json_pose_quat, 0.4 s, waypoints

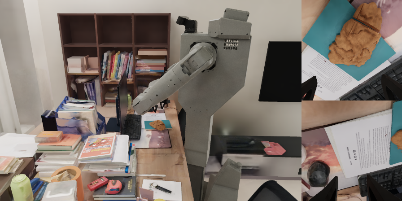R 423 -397 166, 8 20 -98, -25 95 17, 40. L 366 -169 158, 0 -2 -100, 34 94 -2, 88. Camera -221 1412 849, 36 -87 -34, -92 -38 0
{"right": {"position": [0.423, -0.397, 0.166], "rotation": [0.052, -0.121, 0.987, 0.093], "gripper": 0.040}, "left": {"position": [0.366, -0.169, 0.158], "rotation": [0.001, 0.173, 0.985, -0.010], "gripper": 0.088}}

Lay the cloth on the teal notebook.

{"right": {"rotation": [0.053, -0.121, 0.987, 0.092], "gripper": 0.039}, "left": {"position": [0.365, -0.168, 0.157], "rotation": [0.000, 0.171, 0.985, -0.008], "gripper": 0.090}}
